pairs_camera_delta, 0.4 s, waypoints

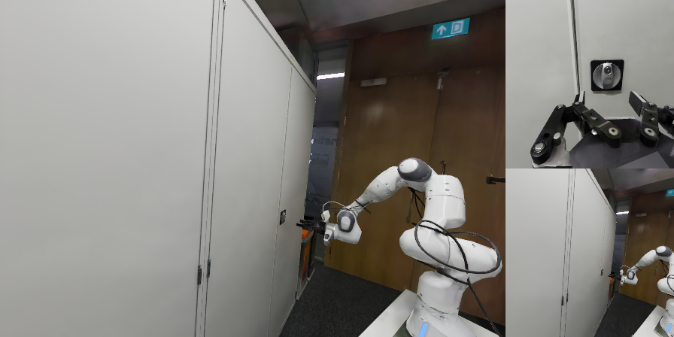R 289 340 1218, -86 -10 50, 50 0 87, 77. Camera 686, 7 -99 -8

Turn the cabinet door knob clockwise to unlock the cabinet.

position x=-23 y=+0 z=+22 rotation rx=+0.5 ry=+0.1 rz=-0.5 grip=-6
